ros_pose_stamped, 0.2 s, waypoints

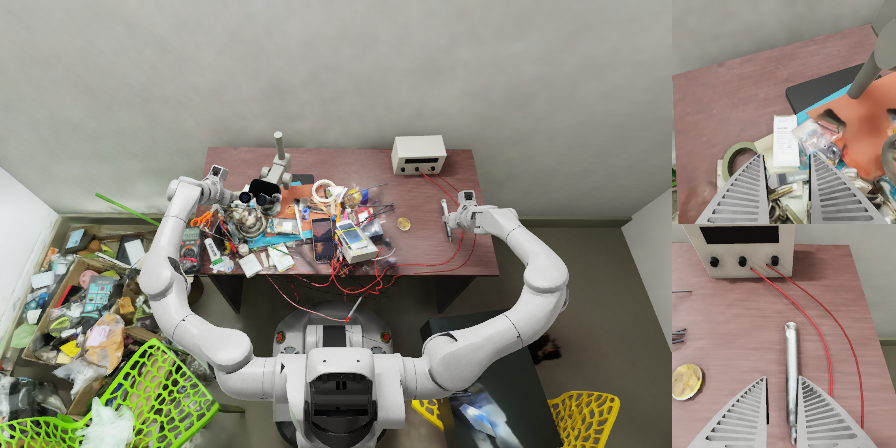R 629 -443 91, 50 1 -87, 3 -100 0, 33. L 713 387 115, 51 -19 -84, -36 -93 0, 49. Camera -105 27 1388, 48 -2 -88, 0 -100 2
right_pose: {position: {x: 0.6290, y: -0.4433, z: 0.0907}, orientation: {x: -0.966, y: -0.015, z: -0.257, w: 0.003}}
right_gripper: {position: 0.0327}
left_pose: {position: {x: 0.7131, y: 0.3867, z: 0.1146}, orientation: {x: 0.943, y: -0.175, z: 0.279, w: 0.051}}
left_gripper: {position: 0.0494}

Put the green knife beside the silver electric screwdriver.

right_pose: {position: {x: 0.6137, y: -0.3934, z: 0.1254}, orientation: {x: -0.962, y: -0.065, z: -0.264, w: 0.017}}
right_gripper: {position: 0.0336}
left_gripper: {position: 0.0488}
